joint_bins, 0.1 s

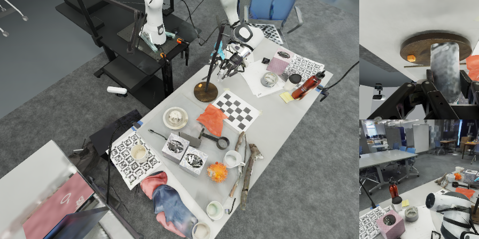R joints 58 68 -51 -93 3 114 121, 589 4 95, -19 -77 -61, 97 -24 1, 39. Camera 896 -793 1028, -29 35 -89, 76 64 0

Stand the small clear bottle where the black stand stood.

123 133 130 143 128 121 128 1
